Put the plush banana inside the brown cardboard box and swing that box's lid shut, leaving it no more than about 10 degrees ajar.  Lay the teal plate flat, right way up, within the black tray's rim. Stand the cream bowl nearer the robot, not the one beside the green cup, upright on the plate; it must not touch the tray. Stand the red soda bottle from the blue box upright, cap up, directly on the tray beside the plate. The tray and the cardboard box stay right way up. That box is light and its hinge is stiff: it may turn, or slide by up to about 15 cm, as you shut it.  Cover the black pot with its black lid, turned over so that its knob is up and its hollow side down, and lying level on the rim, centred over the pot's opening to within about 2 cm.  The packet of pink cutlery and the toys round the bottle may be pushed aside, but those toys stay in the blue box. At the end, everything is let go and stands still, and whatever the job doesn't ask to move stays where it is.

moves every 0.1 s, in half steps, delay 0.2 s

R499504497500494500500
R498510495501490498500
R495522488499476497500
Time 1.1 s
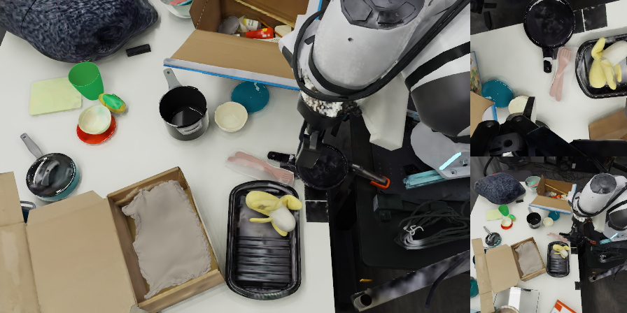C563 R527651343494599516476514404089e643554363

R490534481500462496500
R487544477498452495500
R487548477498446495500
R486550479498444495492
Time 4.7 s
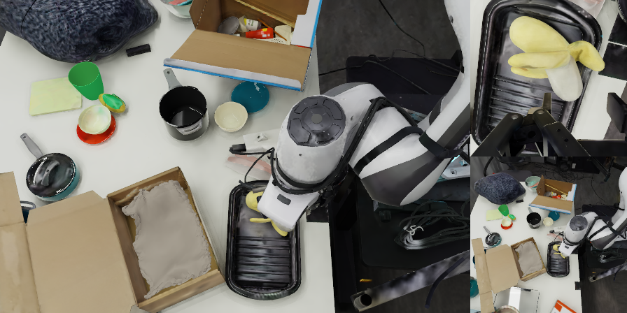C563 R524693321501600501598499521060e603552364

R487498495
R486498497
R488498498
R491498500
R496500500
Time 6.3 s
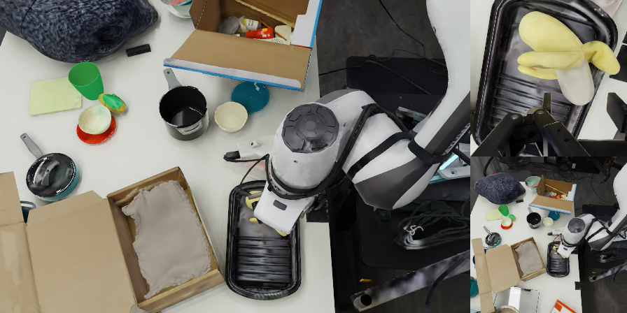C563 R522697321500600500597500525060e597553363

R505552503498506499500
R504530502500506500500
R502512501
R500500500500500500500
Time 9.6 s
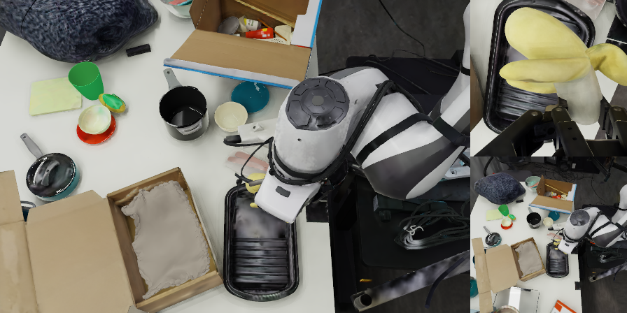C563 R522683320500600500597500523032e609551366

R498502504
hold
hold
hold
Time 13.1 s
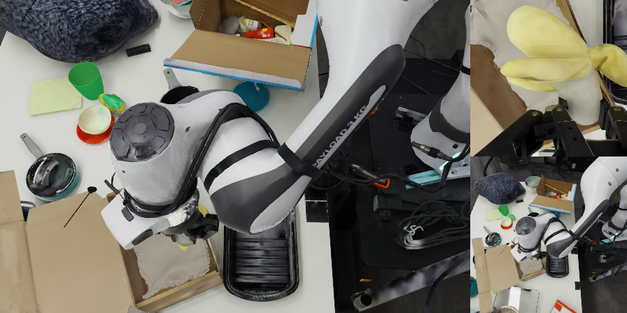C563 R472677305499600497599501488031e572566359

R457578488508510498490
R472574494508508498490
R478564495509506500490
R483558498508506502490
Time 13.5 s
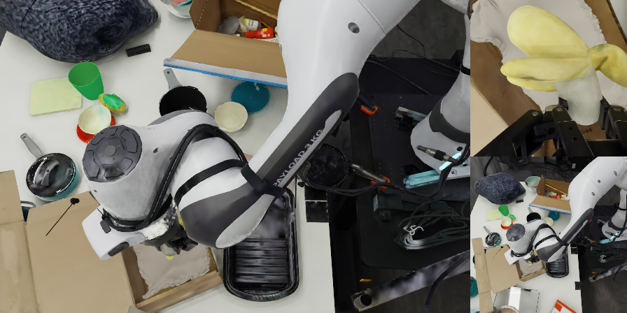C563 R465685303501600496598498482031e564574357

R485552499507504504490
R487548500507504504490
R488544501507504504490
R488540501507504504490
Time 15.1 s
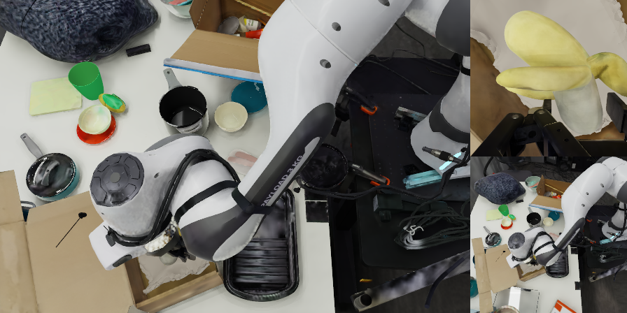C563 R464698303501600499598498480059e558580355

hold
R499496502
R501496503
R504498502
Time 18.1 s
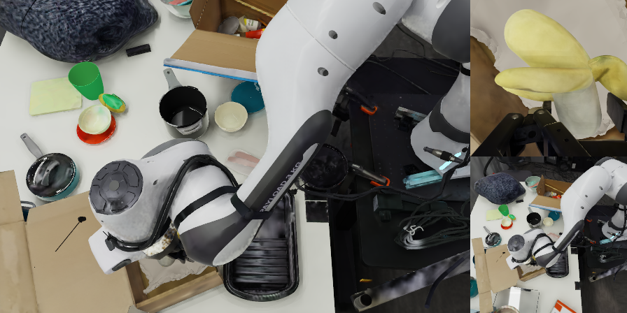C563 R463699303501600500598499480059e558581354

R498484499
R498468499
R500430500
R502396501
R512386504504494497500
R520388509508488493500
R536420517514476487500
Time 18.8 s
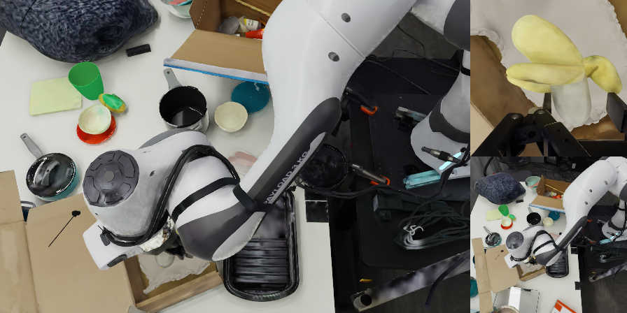C563 R463690303501600501598499481059e560578355

R547452523519468485500
R551480532523462483500
R554494536524458481500
R556500539525456479494
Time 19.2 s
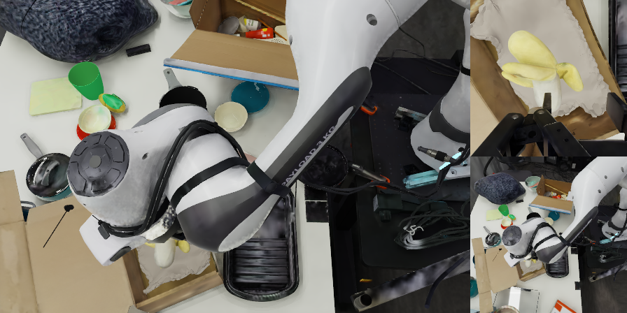C563 R470677307507599508600494492059e566572356

R559502543526456482494
R559502550526456482492
R563500556526456482500
R563500565526456482493
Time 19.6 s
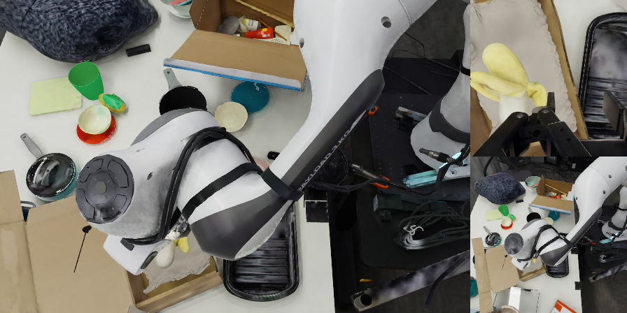C563 R480677313515596522598482513052e567571355

R560500571524456481500
R542498552517468489500
R539500555517470489500
R539498562517468489500
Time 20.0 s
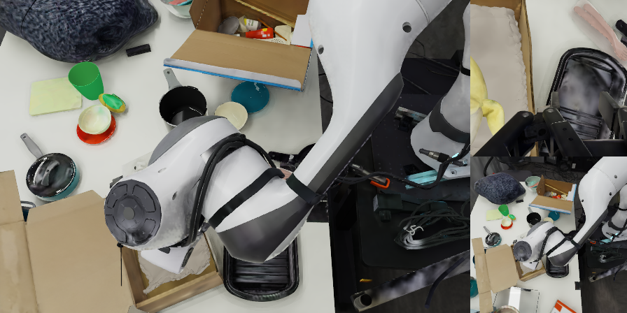C563 R489678323518591537590469530045e570568356

R535498557515472490500
R536500565516470488491
R538498573517470489491
R533498570516472491494
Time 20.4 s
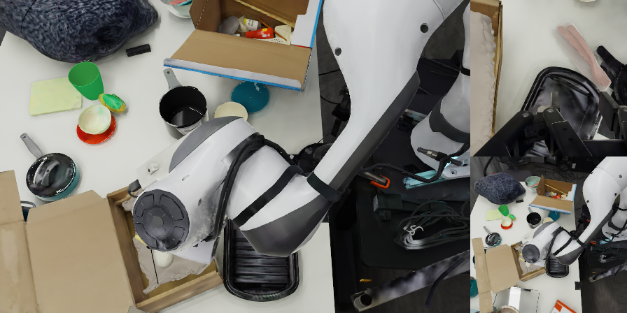C563 R496679331519586548582460540044e573566356

R535498574517470489500
R537498574518468487500
R532498567515472490500
R539500566516468488500
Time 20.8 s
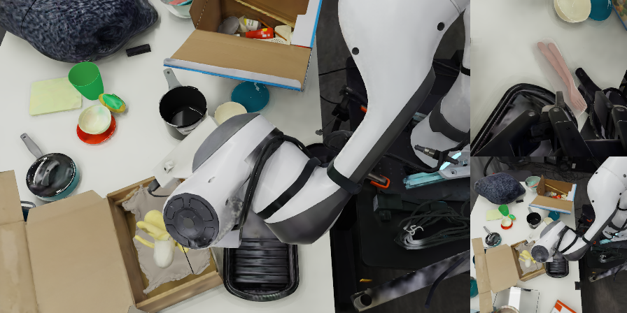C563 R502680342517580558572450547037e577563358

R543502568517466486500
R533502552513470489500
R540508544511466488500
R545512538510462485500
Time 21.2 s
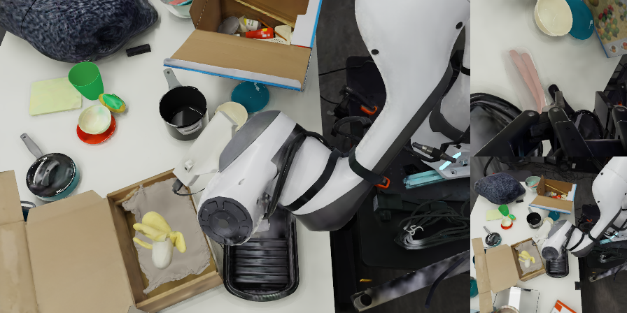C563 R510681353515572568560439552037e581560359

R555520525509456482500
R564526512510452481500
R567532490508450481500
R567536472506450480500
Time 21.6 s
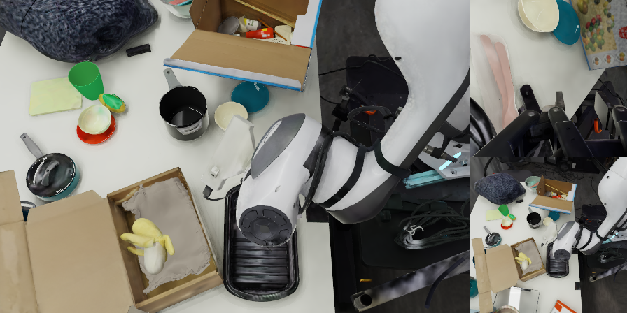C563 R519683361510565576543429555037e585558359

R544526469500462487500
R540526460499464488500
R537528452497462489500
R532526449497466489500
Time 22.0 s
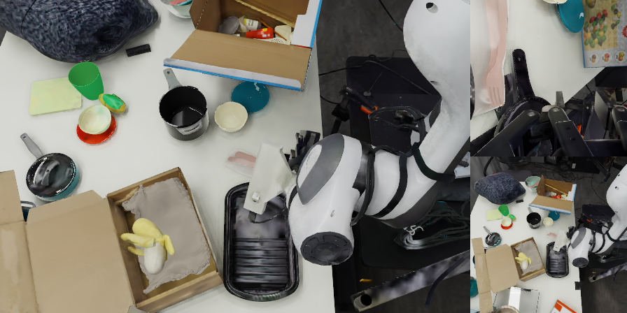C563 R531689360501560580522422558037e588557358

R537532440495464488500
R539534432495464488500
R539538428495464488500
R537538427494466490500
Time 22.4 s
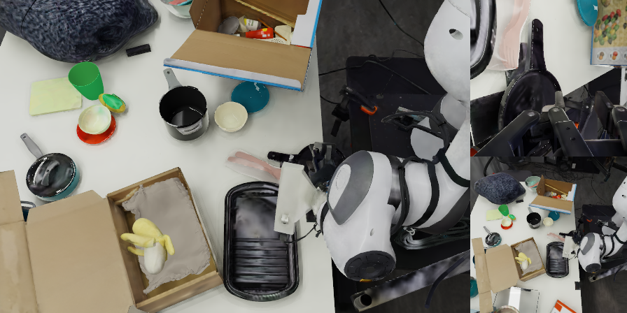C563 R539693355492559580507420559037e590557355

R531538430494470490500
R523538435494476490500
R520534438493480492500
R514530440492482494500
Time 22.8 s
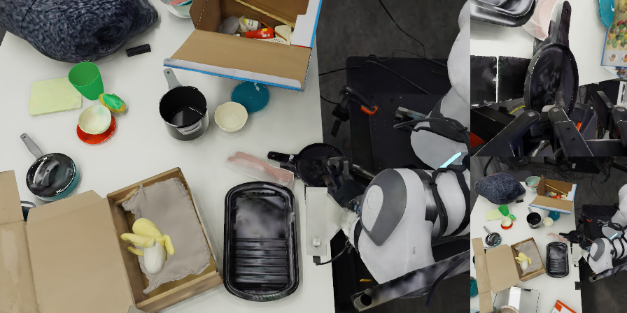C563 R546697348484559579493420559037e592557353

R500500500500500500500
R500500500
R494498511
R491498500
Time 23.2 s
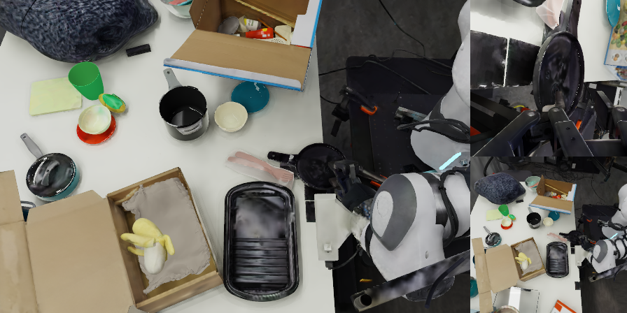C563 R549698349482559579489419558037e591557352

R487496491
R485496485
R485496485
R486496483
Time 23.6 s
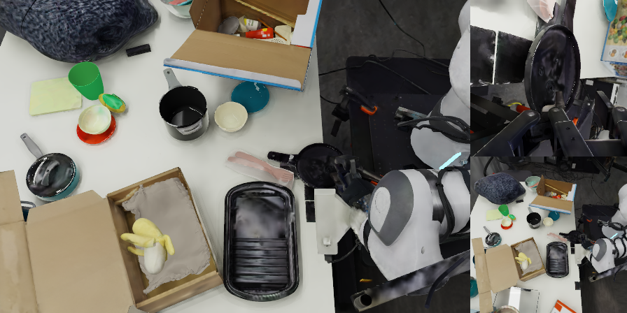C563 R550699351484558580489418557037e591557353

R486498483
R490500485
R493502487
R498504492
R501506494
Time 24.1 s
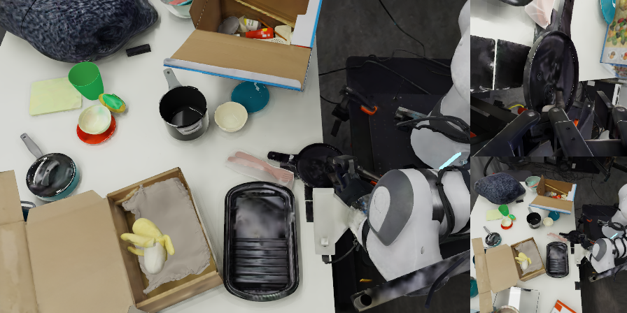C563 R549698350483558580491419558037e592557353

R503506495
R502504496
R503504499
R503504499
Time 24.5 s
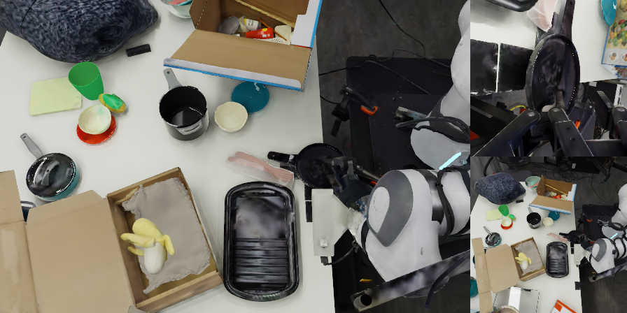C563 R548698349483559579492419558037e592557353

R502504501
R501504503497504496500
R498504504495510497500
R494506508488522496500
R487506511481532497500
R480504516475542496500
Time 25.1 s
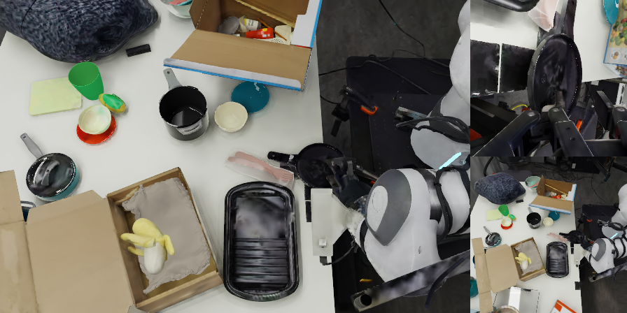C563 R548698349485560579493420560037e592557353

R476502519472546497500
R474498511472544497500
R475496500472538497500
R477496474474526497500
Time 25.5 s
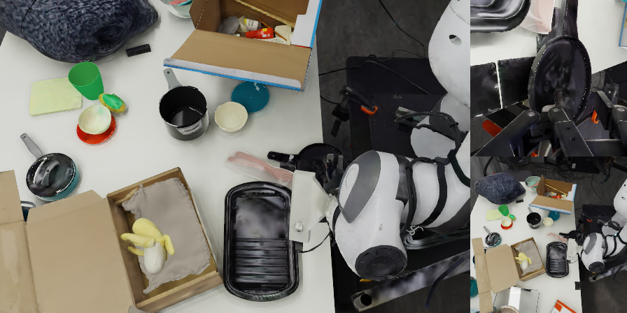C563 R546701351501569573506427569037e590557356

R482498457477514497500
R486496454482506499500
R491500457488502498500
R495504463492498498500
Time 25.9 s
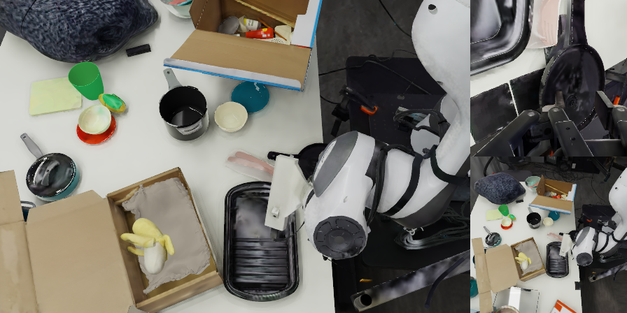C563 R542701348511577562517437575037e590557358

R499508468495498497500
R500510470496498495500
R503514474497498494500
R502512479
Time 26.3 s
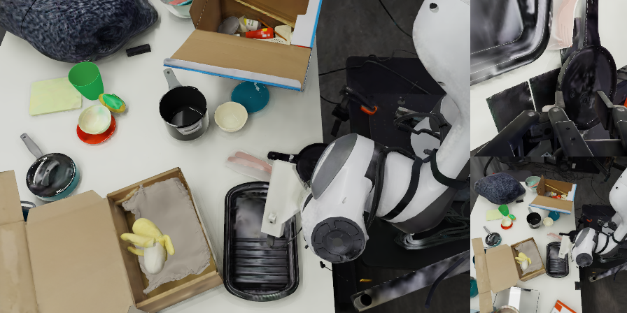C563 R540701343510580559518440578037e590557358

R503516481
R502518483500500496500
R502520483503500495500
R502516488
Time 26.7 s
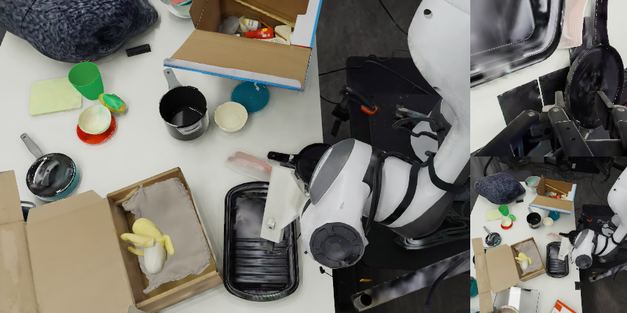C563 R540703341510581558517441579037e588558357

R502512492
R502506496
hold
hold
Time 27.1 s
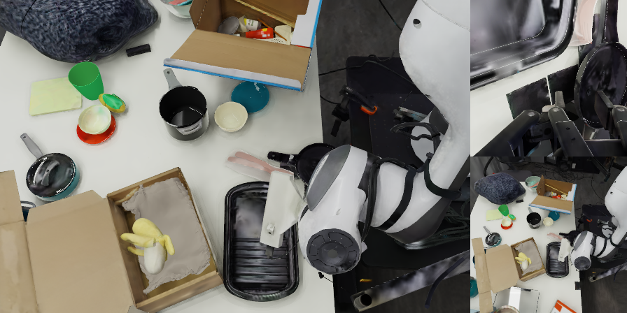C563 R540705339512581558517441579037e585559357

hold
hold
hold
hold
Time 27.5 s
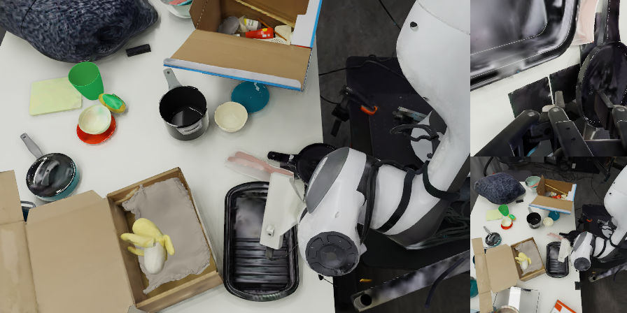C563 R541705339512580558516440579037e585559356

hold
hold
hold
R500504504503500499500
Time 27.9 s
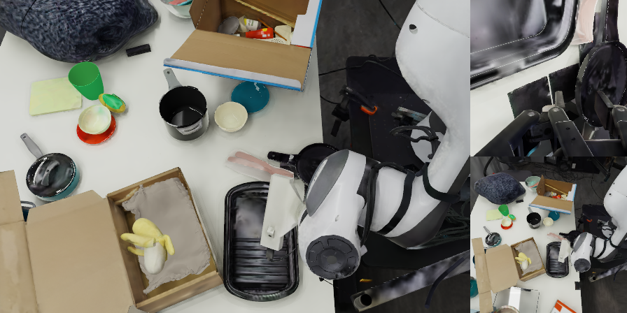C563 R541705339512580559516439578037e584560356

R503508506505500498500
R509516512514500496500
R514524517522500493500
R513526518527498492500
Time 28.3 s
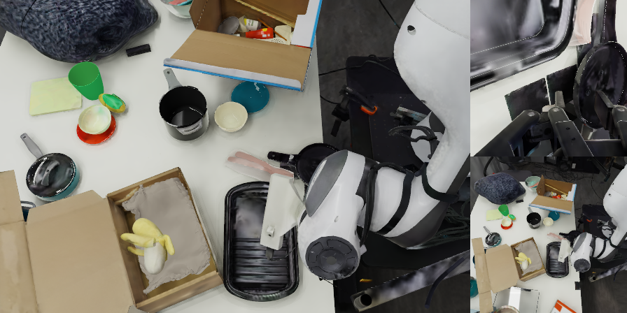C563 R541705340512578561516438577037e583560356

R512526516530498491500
R509522516532500492500
R506518519531500494500
R502514522526500494500
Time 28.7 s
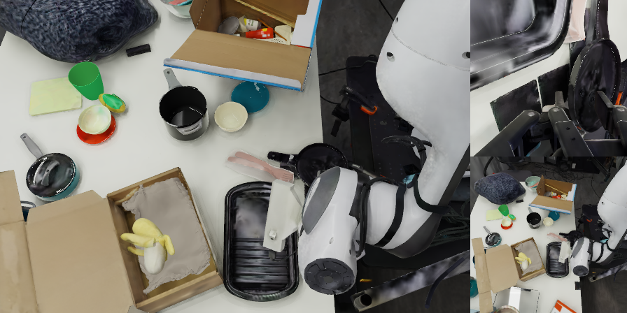C563 R543707343514569571513428568037e577564353

R501510523521500495500
R499506518515500497500
R499504515513500498500
R501500512510500499500
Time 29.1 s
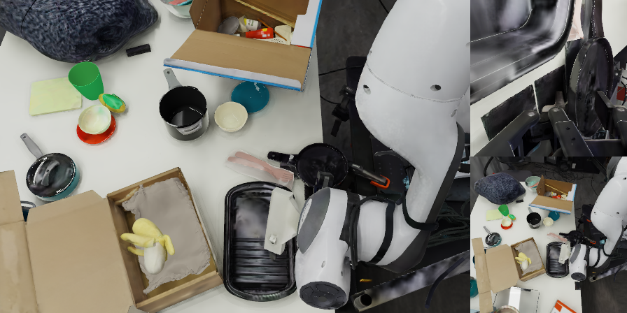C563 R544709347516559579511419558037e571570350

R501498507510500499485
R500496504510498499485
R499494502512498499487
R499490502514498499500
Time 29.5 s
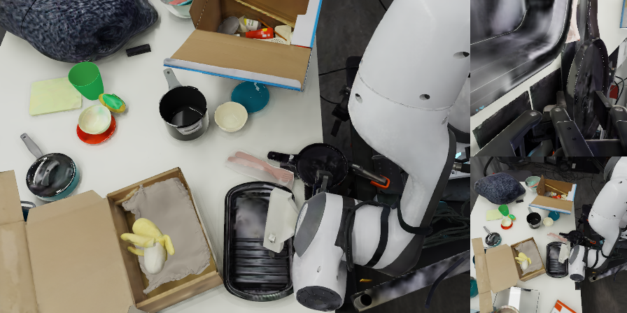C563 R544709348517555582510416554029e569572348

R500492500514500499500
R498492499513500498500
R498498499508500498500
hold
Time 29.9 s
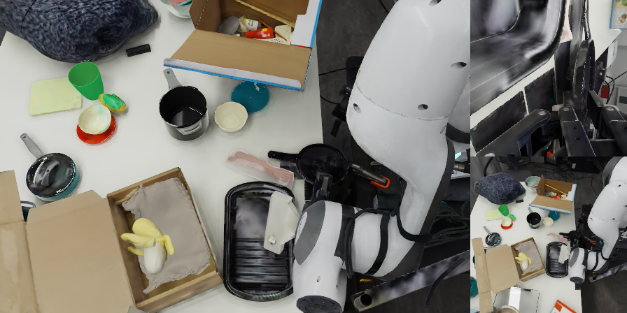C563 R544707349517550585509413549021e568573347

R500500500503500499480
R501500503503500499480
R502498501503500499483
R503498499501500498491
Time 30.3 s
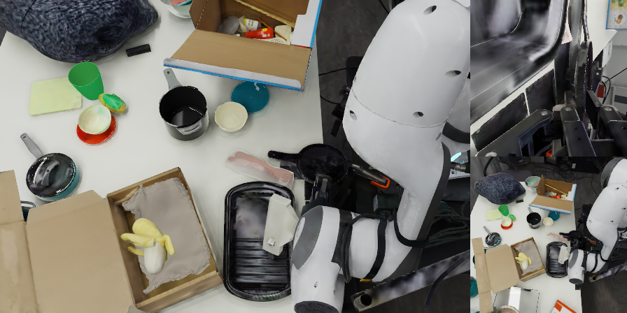C563 R544707349518548586509412547014e567575346

R503498499501500498491
R503498499499500497491
R504498500
hold
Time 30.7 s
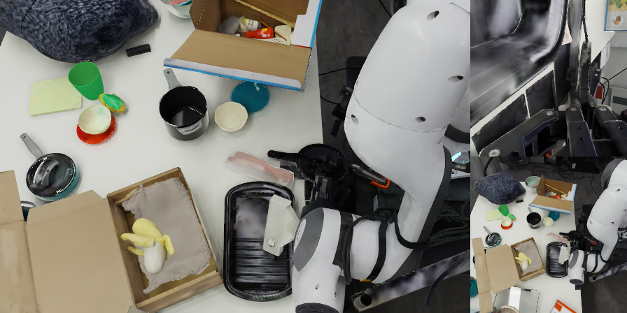C563 R544707349517547587509412546010e567575345

hold
hold
hold
hold
hold
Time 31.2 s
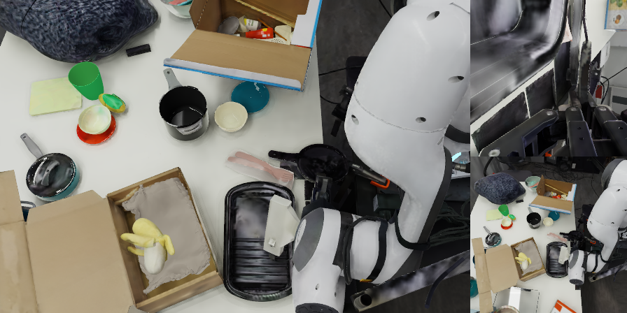C563 R544707349517547587508412546010e567575345

hold
R495488504500498500491
R490478506502494501491
R471458516504482502491
R452440526507470504491
R433428537510456503491
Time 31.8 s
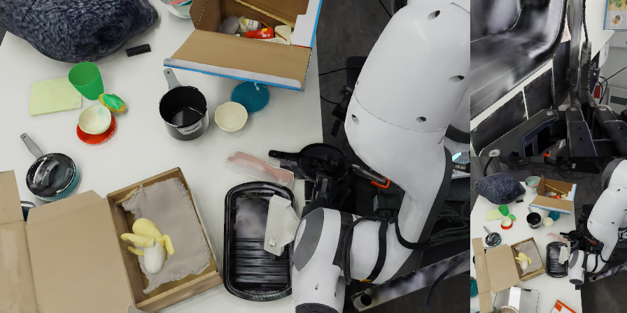C563 R544707349517546587507411546010e568574345

R428424545512448504491
R429426548512444504491
R432428547512442504491
R447440540510452503491
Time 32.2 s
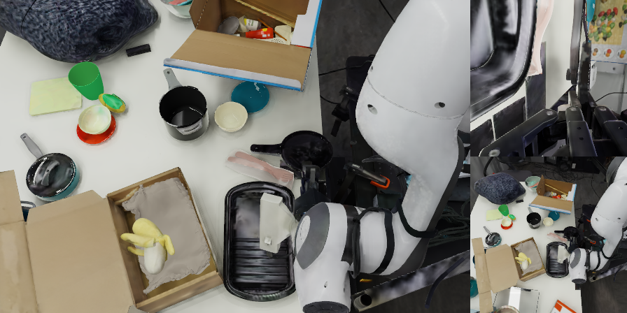C563 R534699353502542591499409542010e572571346

R461452531505462503491
R476472519492490544491
R485486510480516584491
R493496505472534616491
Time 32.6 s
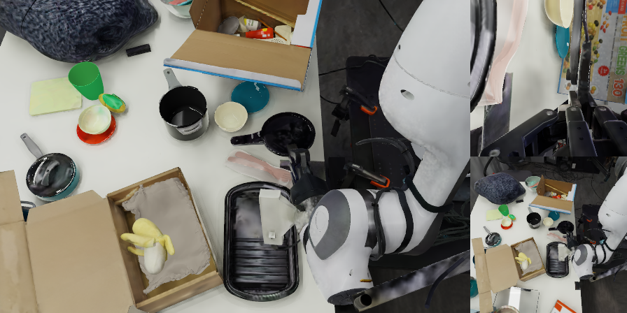C563 R526690359483536592493407535010e577566349

R495502502467542632491
R496504500465544640491
R496504498465546642491
R496504500463548646491
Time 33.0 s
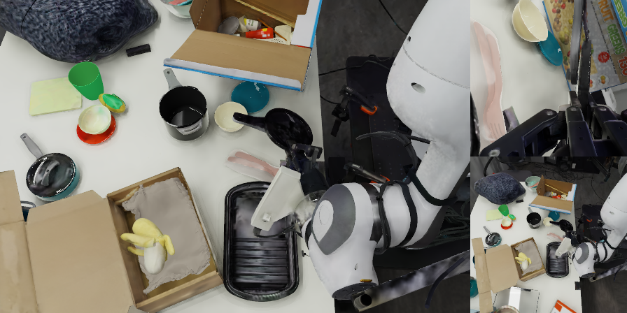C563 R525689360481536592547421540010e579564349

R494502499463548646491
R496502500463548646491
R496502500463548646491
R496502498463548646491
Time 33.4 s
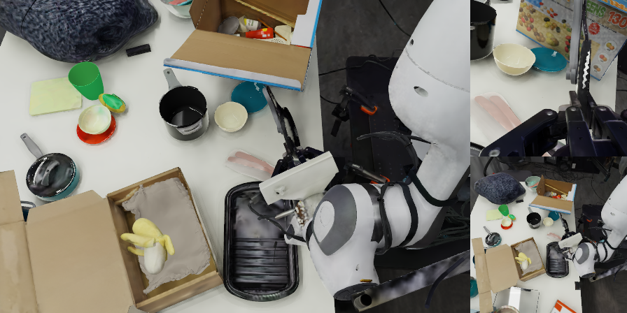C563 R525689360481535592594479528010e580564348

R496502498463548646491
R496502498463548646491
R498502499463550646491
R498502499461550645491
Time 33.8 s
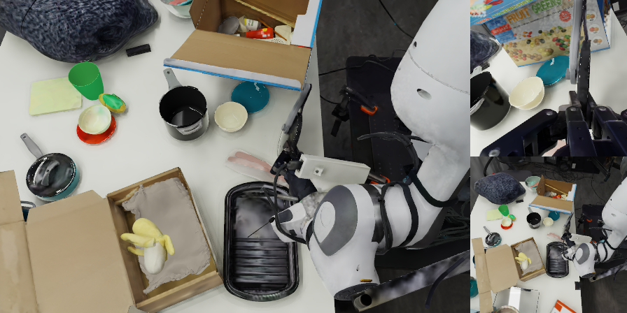C563 R525689360481535592587550499010e580564347

R500502500461550645491
R508506506471530605491
R517512511484510564491
R535524523497486535491
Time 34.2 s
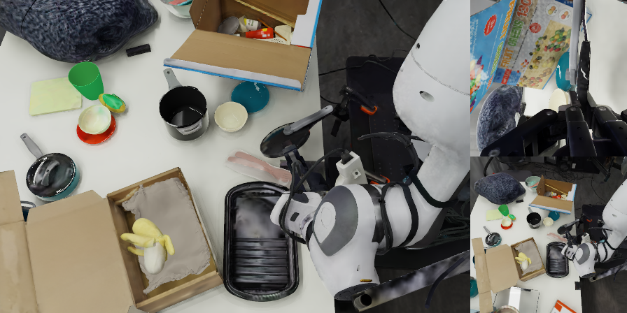C563 R524689360480535591531591472010e581564346

R547536534506472523491
R552550539509466516491
R551562536509466512491
R536568522502474508491
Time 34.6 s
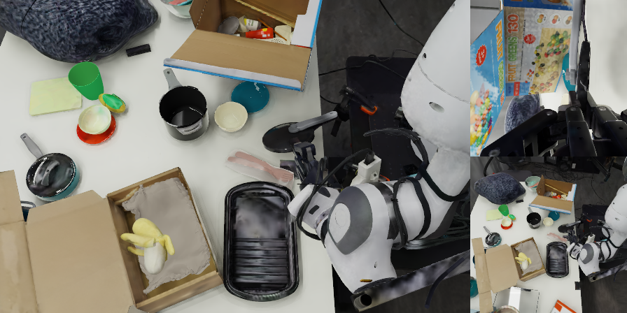C563 R529691363472531591513595472010e582564345

R520572509495480504491
R508560498490488501491
R501548494488492501491
R498532492488494501491
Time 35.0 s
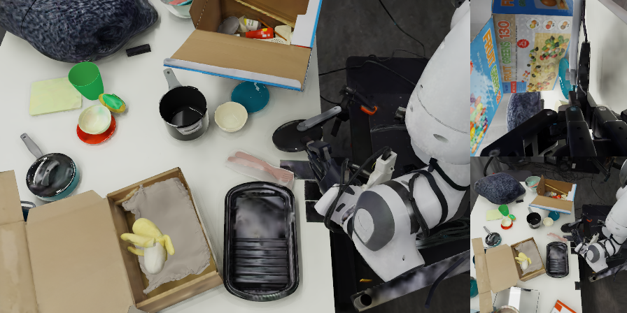C563 R535699367462526589514596477010e580567341

R495524493490494501491
R495522493490494501514
R495522493490494501509
R495522493490494501509
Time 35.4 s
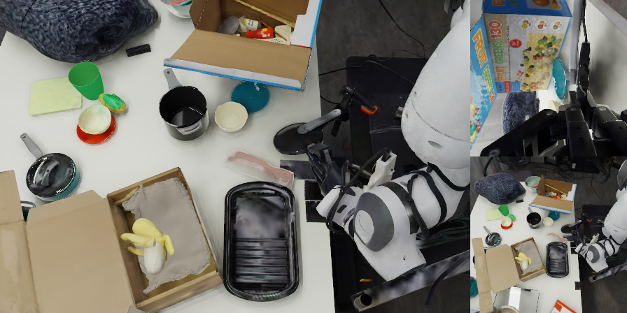C563 R536701367461527588514596477010e579568340

R496520495492496502500
R497514501494496503500
R502510505
R503506506
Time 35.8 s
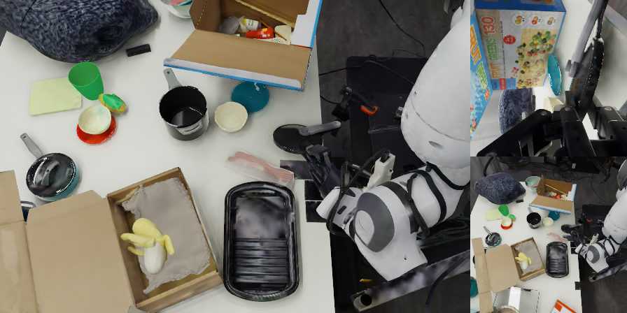C563 R535703366460530587514595474019e578568340

R503502504
hold
hold
R501502498495500497508
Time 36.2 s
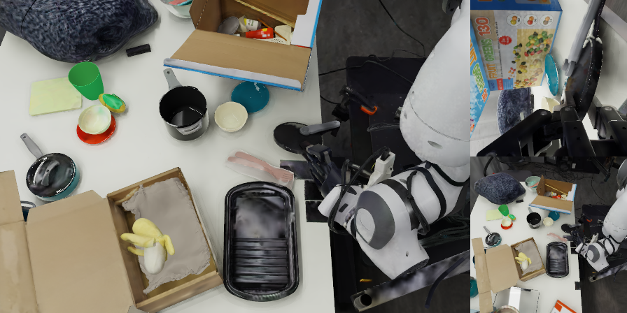C563 R535704366459531586514595473019e578568341

R500504496489500494508
R504510493477500488511
R503510490468500483505
R506504485461500479505
